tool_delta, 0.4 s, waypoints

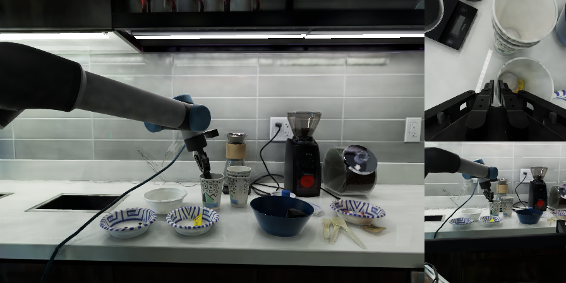R -17 216 851, 32 95 0, 28 -9 -96, 9. Camera 319, 0 10 99, 100 0 0

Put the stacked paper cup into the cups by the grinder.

R505557485552500517500
